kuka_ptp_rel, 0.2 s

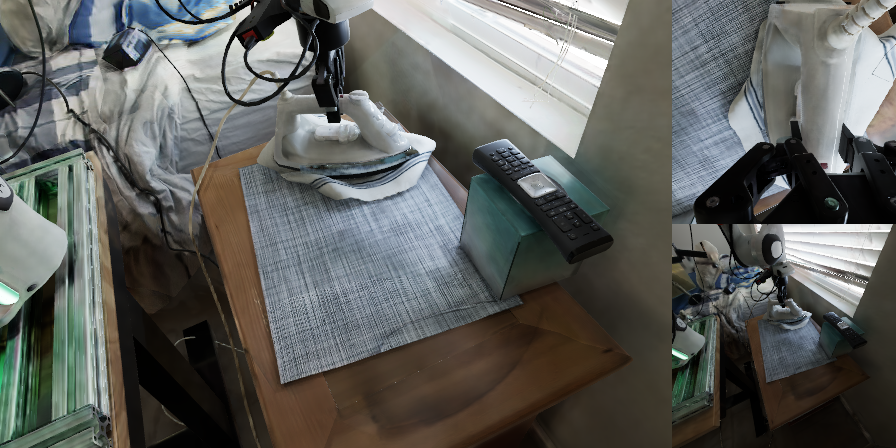R joints -18 31 26 -133 -37 157 74, 485 112 121, 0 0 -100, 56 83 0, 35. Camera 268 -477 524, 20 65 -74, 90 -42 -13

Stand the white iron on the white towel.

PTP_REL {A1 0.11, A2 -0.10, A3 -0.15, A4 0.04, A5 -0.14, A6 0.00, A7 0.19}
GRIP(5.9)
